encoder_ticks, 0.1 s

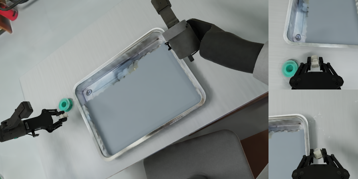R joints 46 47 -67 -99 102 40 -51, 491 -179 107, 49 9 -86, 19 -98 0, 23. L joints -22 69 43 -76 -31 -5 -64, 389 324 100, 17 -67 -73, -97 -25 0, 22. Camera 98 -245 844, 34 31 -89, -24 -88 -40
2574,2579,1289,918,3203,2506,1468,23,1798,2829,2535,1184,1701,1996,1319,22

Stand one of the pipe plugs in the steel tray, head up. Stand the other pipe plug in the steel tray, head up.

2572,2534,1283,919,3215,2494,1424,9,1726,2803,2561,1116,1805,2108,1300,8
